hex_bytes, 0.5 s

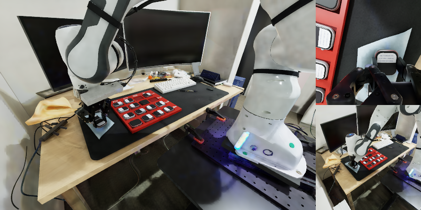R -245 336 412, 1 100 0, -60 0 -80, 40. Camera 368, 0 52 86, 100 -1 0

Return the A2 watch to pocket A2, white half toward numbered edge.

87C48F71C80480552CAE3
